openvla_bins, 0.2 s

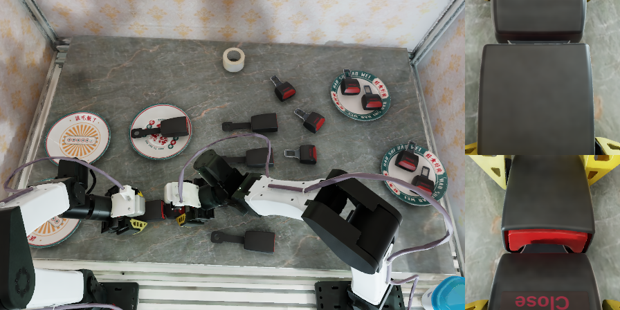R -132 131 821, -77 33 54, -14 -92 37, 53. L -228 145 823, 70 21 68, 13 90 -41, 49. Camera 839, 2 -40 -92

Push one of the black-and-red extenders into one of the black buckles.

128 128 129 127 129 128 33 128 128 128 128 128 129 16
